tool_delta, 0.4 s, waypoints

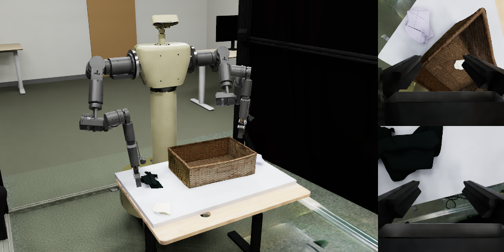R -241 827 1493, 11 99 3, 23 0 -97, 76. L 279 705 1772, -8 99 -12, -25 -13 -96, 75. Camera 874, 0 34 94, 100 0 0

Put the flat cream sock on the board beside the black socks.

R500500500500500500502 L478553524497507542502
